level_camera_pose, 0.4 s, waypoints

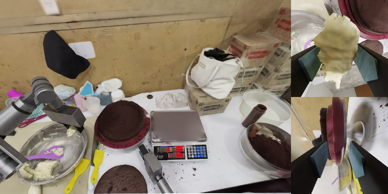R -24 697 324, -49 9 87, 5 100 -7, 36. L -346 575 379, 5 100 3, 96 -5 -26, 53. Base. Camera 837, -1 70 72, 100 1 0
R494674331451509587505600493036 L413644345505600503596495474053 B500500500

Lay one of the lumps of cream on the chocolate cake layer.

R494674331451509587505600493035 L448649360512599505596489473050
